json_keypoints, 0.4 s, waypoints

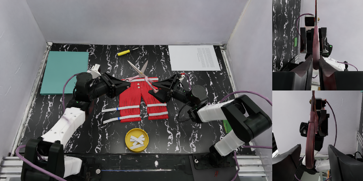R 284 -43 219, 53 84 12, -9 20 -98, 51. L 298 74 241, 52 -84 -17, 10 -14 98, 9. Camera -171 92 945, 52 -7 -85, -10 -100 2
{"right": {"points": [221.3, -143.8, 204.2, 287.6, -49.9, 253.4, 280.9, -35.6, 184.4]}, "left": {"points": [235.9, 174.4, 261.7, 299.9, 72.1, 255.2, 297.0, 76.3, 226.5]}}

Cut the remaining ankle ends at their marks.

{"right": {"points": [226.7, -141.9, 208.4, 291.3, -47.0, 257.8, 286.3, -33.8, 189.3]}, "left": {"points": [236.6, 174.9, 261.3, 299.4, 72.7, 251.0, 297.6, 75.6, 231.3]}}
